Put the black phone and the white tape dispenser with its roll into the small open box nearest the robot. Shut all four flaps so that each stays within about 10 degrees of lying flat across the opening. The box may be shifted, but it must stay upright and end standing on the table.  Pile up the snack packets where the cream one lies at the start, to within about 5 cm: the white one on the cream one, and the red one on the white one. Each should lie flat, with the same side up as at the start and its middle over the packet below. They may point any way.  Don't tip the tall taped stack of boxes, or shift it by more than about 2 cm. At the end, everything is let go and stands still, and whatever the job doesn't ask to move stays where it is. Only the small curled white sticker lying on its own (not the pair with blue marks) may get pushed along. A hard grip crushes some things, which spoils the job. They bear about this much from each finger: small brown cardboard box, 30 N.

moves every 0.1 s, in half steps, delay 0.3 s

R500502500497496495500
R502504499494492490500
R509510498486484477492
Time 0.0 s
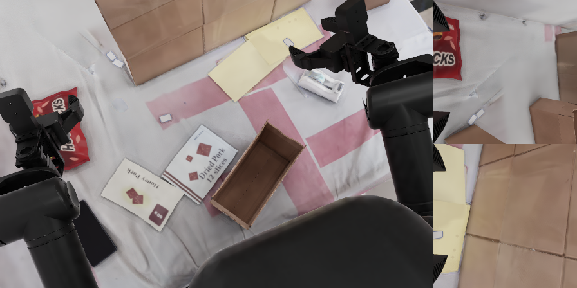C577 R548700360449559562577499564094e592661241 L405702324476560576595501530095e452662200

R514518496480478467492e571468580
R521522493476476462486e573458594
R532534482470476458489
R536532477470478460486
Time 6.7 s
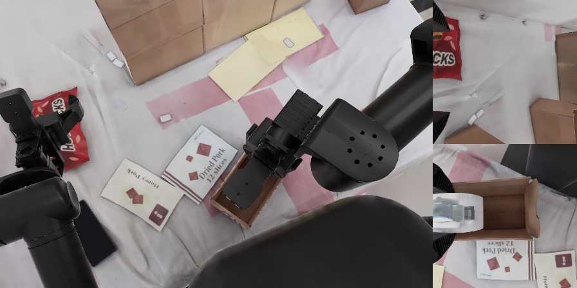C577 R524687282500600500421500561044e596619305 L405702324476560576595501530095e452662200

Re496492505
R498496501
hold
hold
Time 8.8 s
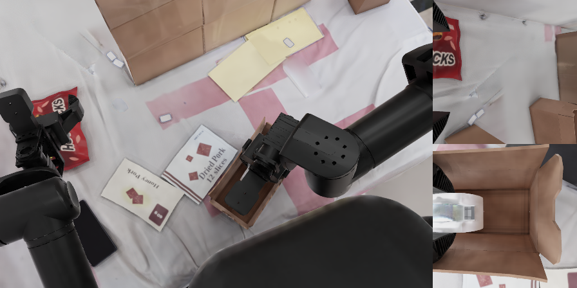C577 R524716283500600500419500559044e598629298 L405702324476560576595501530095e452662200

R502558501
R502560501
R509544507
R516528515
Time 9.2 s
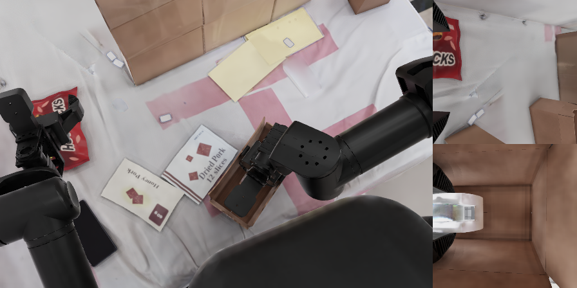C577 R524728283500600500419500559044e597634295 L405702324476560576595501530095e452662200

R523514529
R529506537
R534502549
R537500560502504501490e538480498
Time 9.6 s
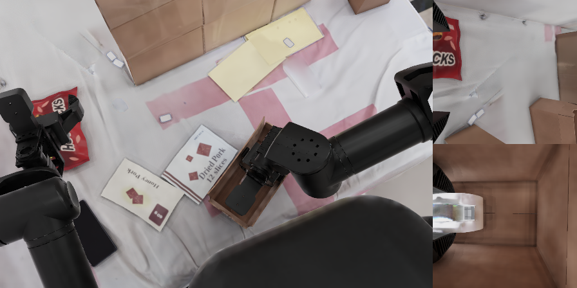C577 R526735285500600499419500559044e598635294 L405702324476560576595501530095e452662200

R542500566e537480496
R541502562
R539502559501504498490
R538500565502506499490
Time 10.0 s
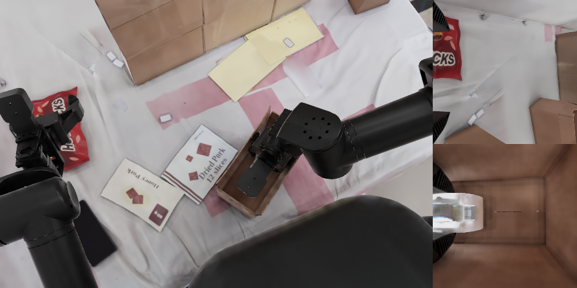C577 R533735295499600500420500560044e604631294 L405702324476560576595501530095e452662200

R533500568502506499490
R531500567501508498490
R526500568500508500490
R524500569502508501490
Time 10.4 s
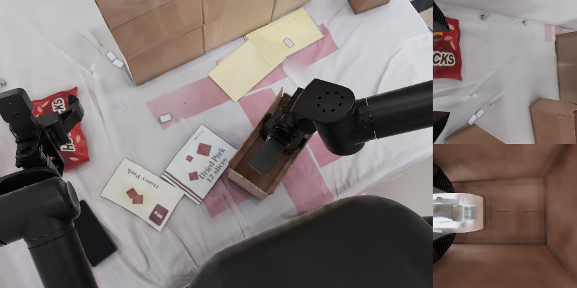C577 R539735306500600499421500562044e609627294 L405702324476560576595501530095e452662200

R520498570502510499490
R516498569502512499490
R512498566502512499490
R511500563500510500490
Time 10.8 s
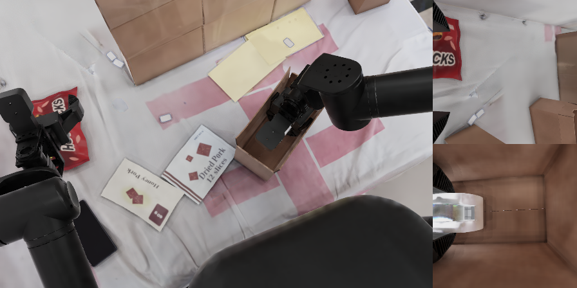C577 R543735318500600499425500566044e609625296 L405702324476560576595501530095e452662200

R507500548500506500490
R507498535502506499490
R504500514
R502500507
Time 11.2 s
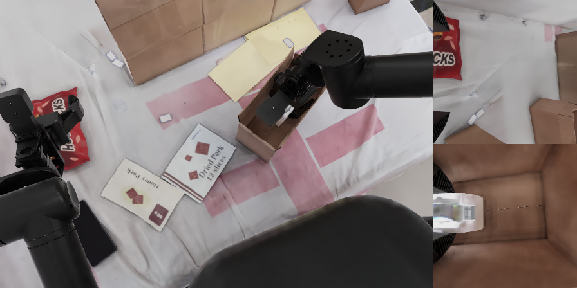C577 R545735330500600500429500571044e607624297 L405702324476560576595501530095e452662200

R503500505
R503500505
R503500505
R503500505
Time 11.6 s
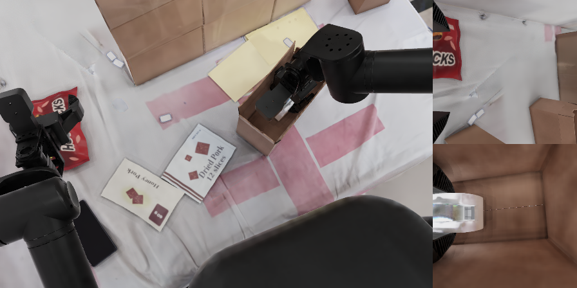C577 R545735331500600500430500571044e606624298 L405702324476560576595501530095e452662200

R503500503
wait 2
R495500495500492500490
R487500486500484500490
R480502474498484499490
R471504463498486501490
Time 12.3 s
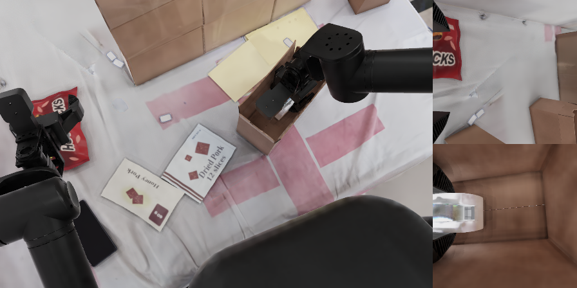C577 R545735331500600500429500570044e606624298 L405702324476560576595501530095e452662200

R469506462499492502490
R471506463
R478506469
R484506475
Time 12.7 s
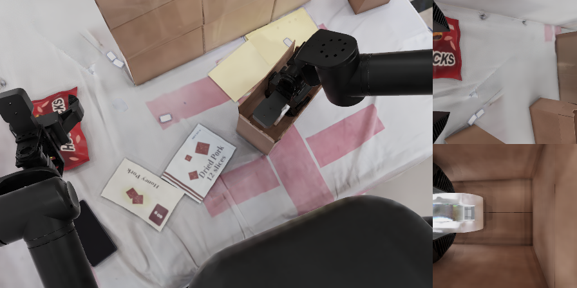C577 R540735327500600500423500564044e605625298 L405702324476560576595501530095e452662200

R496504486498500499514
R499502489
R500502494
R500502494500498500496
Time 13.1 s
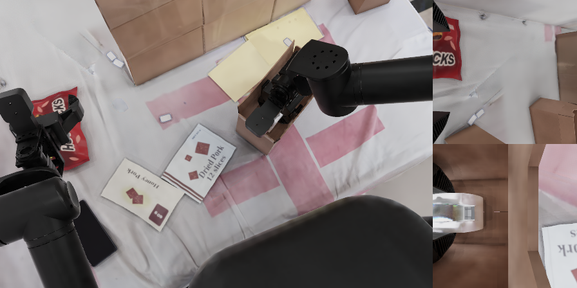C577 R537736323500600500423500564045e604626298 L405702324476560576595501530095e452662200

R500502494
R500502494
R501502496
R501502496
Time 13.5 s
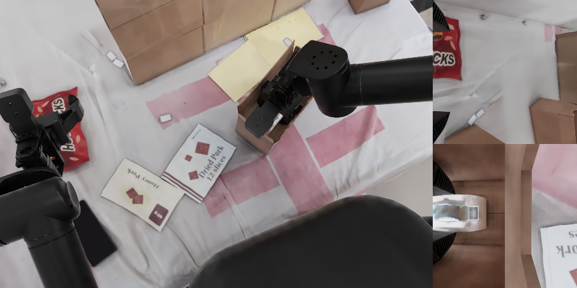C577 R537736323500600500423500564046e604626298 L405702324476560576595501530095e452662200

R501502496
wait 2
R501494498
R501486498
R502478501
R501474504
R498476506
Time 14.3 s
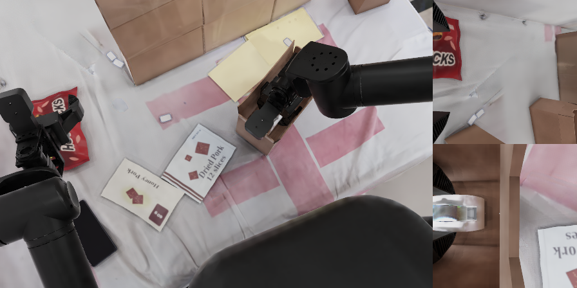C577 R537735322500600500423500563045e604626298 L405702324476560576595501530095e452662200

R498478506
R498486506
R498494508
R498496508
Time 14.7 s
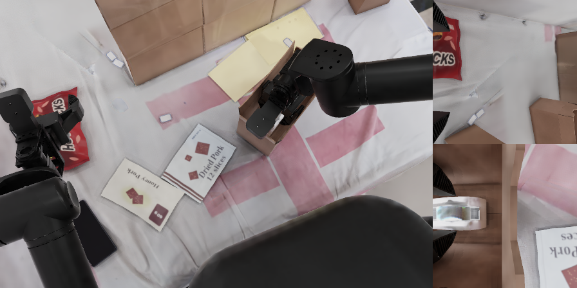C577 R537731321500600499423500563045e606624298 L405702324476560576595501530095e452662200

R498496508
R498496508
R498496508
R498498506
hold
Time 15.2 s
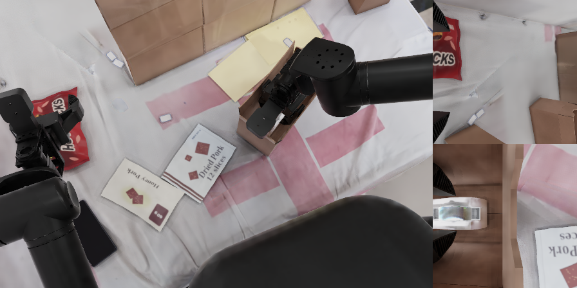C577 R537730322500600500423500563045e606624298 L405702324476560576595501530095e452662200

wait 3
R499490502500500500491
R500480500500500500491
R500456500500500500476
R501438498500500500480
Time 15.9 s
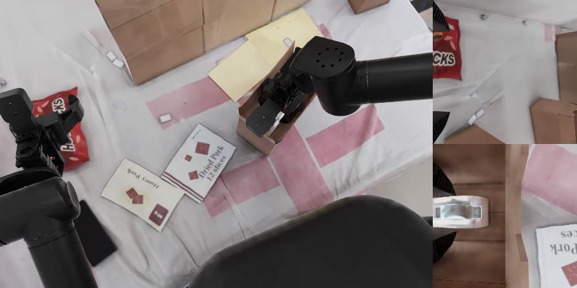C577 R537730322500600500423500564043e607623298 L405702324476560576595501530095e452662200

R498408499499500502479
R497390497499500502488
R496380501501498502489
R496384499499498502493
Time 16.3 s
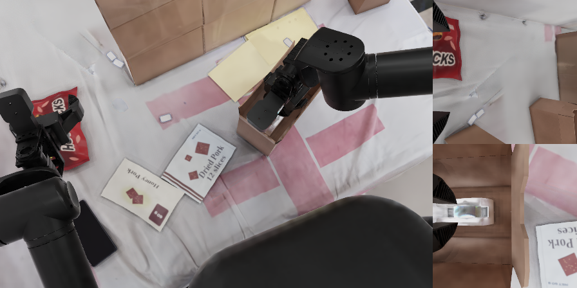C577 R538717322501600499423501564018e610618299 L405702324476560576595501530095e452662200

R513406518497500503490
R527426537496500505494
R553458563494500507500e537472479
R568482582491500508500e531482480
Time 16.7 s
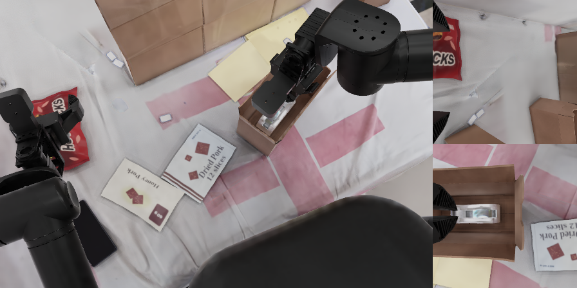C577 R538695323499600498423501564002e616610298 L405702324476560576595501530095e452662200

R582498592487504509500
R579500593487502509500
R583498596489504509500
R579498593489504509500
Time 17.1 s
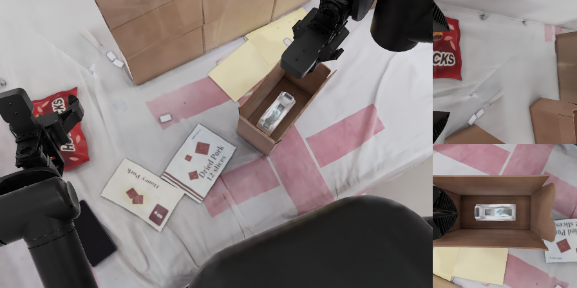C577 R549689338493599491422500563000e621605296 L405702324476560576595501530095e452662200

R572498583490502507500
R561500571492502506500
R542500549495504505500
R529500531495504503500
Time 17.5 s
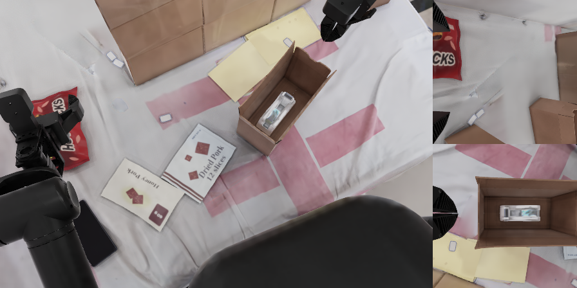C577 R565688356486597483422500563000e617605299 L405702324476560576595501530095e452662200

R511500513
R503500505
hold
hold
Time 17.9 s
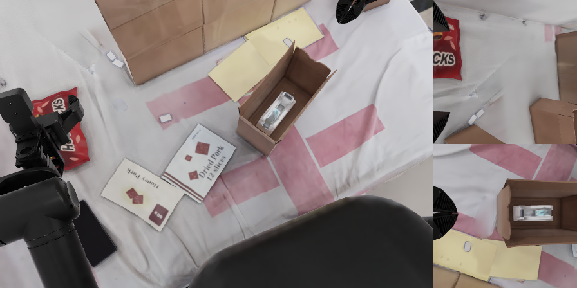C577 R571688363484597480423500564000e611608303 L405702324476560576595501530095e452662200

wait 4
L501504498e501500498
L502512494502498501500e507502491
L504526487e514506481
L511544476504498499500e521508471
L512554466506496500500e527508458
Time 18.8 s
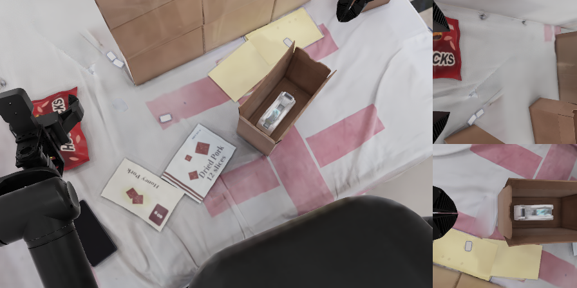C577 R571688363483597480423500564000e610608303 L405702324475559577595501530095e453662199

L516568452506492500500e531508451
L516570442506492500500e536506446
L520574429506492500500e540504439
L522572417508488500500e544500433
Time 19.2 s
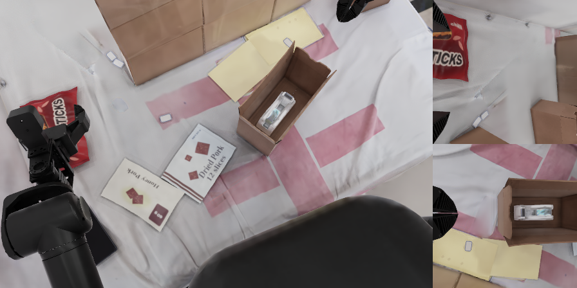C577 R571688363483597480423500564000e610608303 L407711318472554579594500533095e457663192

L525572403508486500500e545496430
L527570391508488500500e546490428
L526562380506486502500e545486430
L526554372506484502500e547482430
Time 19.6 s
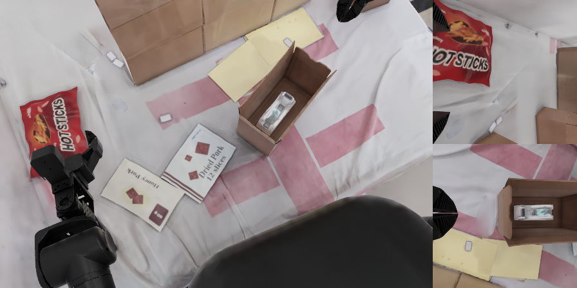C577 R571688363483597480423500564000e610608303 L410723303465548581591499540095e465663180

L531542369508486502500e546478432
L528534366505486504500e541474435
L527524368503486505500e538472440
L527514377503486505500e536472448
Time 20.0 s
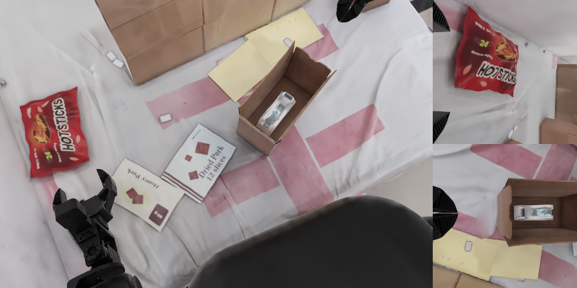C577 R571688363483597480423500564000e610608303 L415732280456541580587498549095e474660166

L524508386503488503500e532472455
L522502400503490503500e526474462
L518498416501490504500e521478469
L514498437501494502500e517482478
